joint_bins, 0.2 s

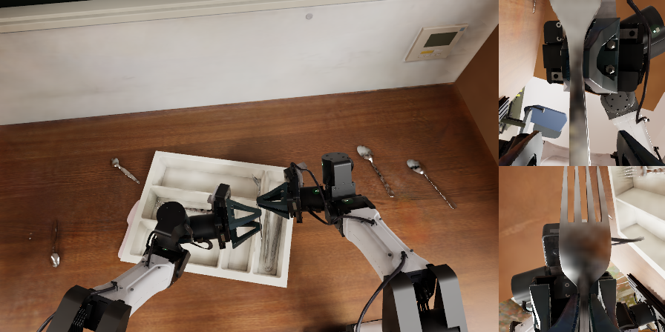R joints 4 90 50 -4 -75 63, 323 -61 199, 12 98 -18, -31 -14 -94, 7. L joints -25 94 36 55 63 -103, 275 -43 214, 3 -100 -2, 29 -1 96, 50. Camera 59 -16 917, 45 -3 -89, -10 -99 -2

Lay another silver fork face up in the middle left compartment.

128 128 128 128 128 128 0 124 131 130 129 124 128 138
